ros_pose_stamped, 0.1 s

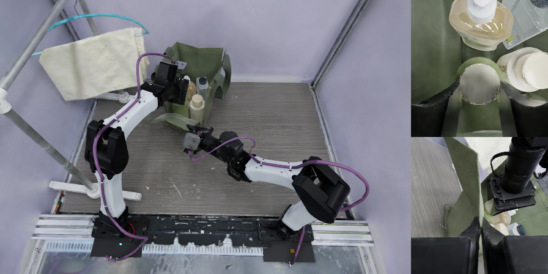R 306 57 226, 53 85 2, 58 -38 72, 3. L 505 112 162, 71 -22 -67, -30 -95 0, 47. Camera -146 -9 909, 52 0 -86, 2 -100 0
right_pose: {position: {x: 0.3062, y: 0.0575, z: 0.2255}, orientation: {x: -0.431, y: -0.553, z: -0.709, w: 0.070}}
right_gripper: {position: 0.0029}
left_pose: {position: {x: 0.5053, y: 0.1119, z: 0.1621}, orientation: {x: 0.902, y: -0.138, z: 0.405, w: 0.060}}
left_gripper: {position: 0.0467}

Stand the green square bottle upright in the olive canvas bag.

right_pose: {position: {x: 0.3064, y: 0.0575, z: 0.2257}, orientation: {x: -0.431, y: -0.553, z: -0.709, w: 0.070}}
right_gripper: {position: 0.0000}
left_pose: {position: {x: 0.5091, y: 0.1111, z: 0.1564}, orientation: {x: 0.894, y: -0.141, z: 0.420, w: 0.064}}
left_gripper: {position: 0.0008}
